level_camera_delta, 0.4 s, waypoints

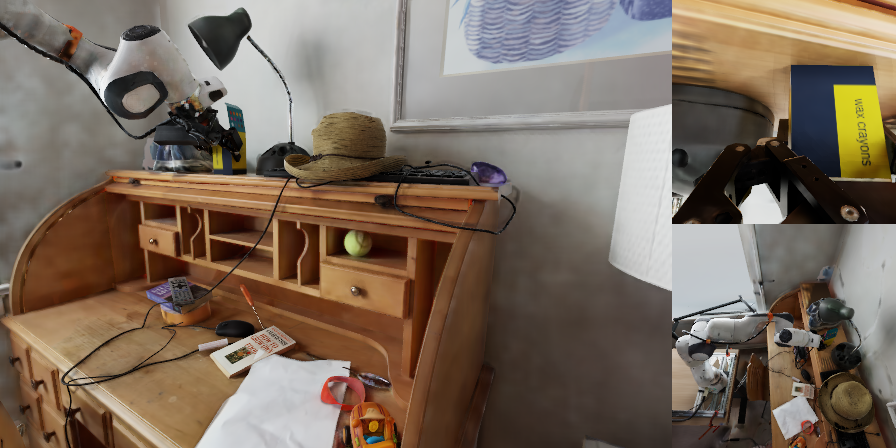R -297 -5 919, 21 66 73, -96 -1 29, 61. Camera 460, 0 19 98, 100 -1 0

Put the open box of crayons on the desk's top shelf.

R500500500501500500467
